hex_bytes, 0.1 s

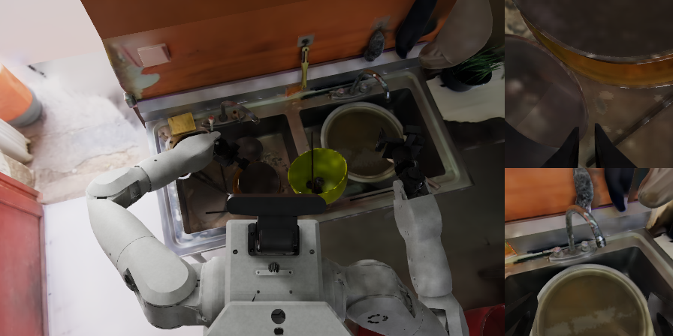R 479 1093 508, 7 37 93, 100 1 -8, 89. L -61 1463 554, 28 96 7, -56 22 -80, 13. Camera 1558, 1 94 33, 100 -1 0

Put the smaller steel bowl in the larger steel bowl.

8008008008008008000207F480581E7FD7F682BDBB
